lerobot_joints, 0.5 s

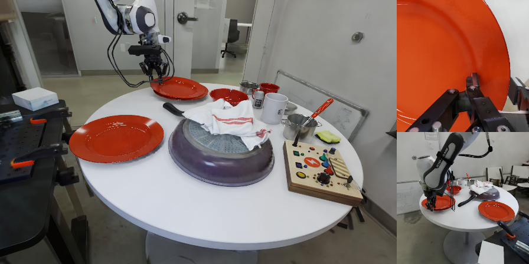R joints 24 46 9 -101 -22 147 -4, 566 353 41, 9 -5 -99, -79 61 -10, 37. Camera 315 -607 365, 39 76 -52, 90 -42 7
{"j1.pos": 24.2, "j2.pos": 45.7, "j3.pos": 8.8, "j4.pos": -100.6, "j5.pos": -21.7, "j6.pos": 147.3, "j7.pos": -3.9, "grip.pos": 42}

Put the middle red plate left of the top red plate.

{"j1.pos": 23.7, "j2.pos": 43.0, "j3.pos": 9.9, "j4.pos": -104.2, "j5.pos": -21.3, "j6.pos": 146.8, "j7.pos": -2.9, "grip.pos": 70}
